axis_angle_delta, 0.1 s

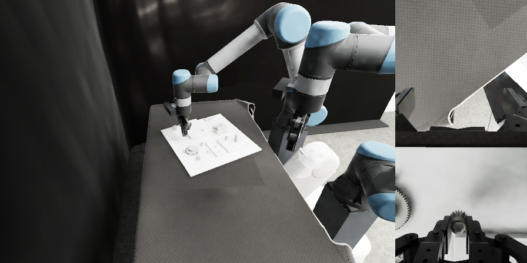R 605 -193 66, -1 0 -100, 31 -95 -1, 14. L 325 253 311, 0 0 -100, -66 -75 0, 85. Camera 672 709 696, -12 -81 -57, -99 15 -1

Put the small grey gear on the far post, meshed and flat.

right position: 0.1 0.0 0.3; rotation: -0.13 -0.99 -0.01 0.3; gripper: 0.0
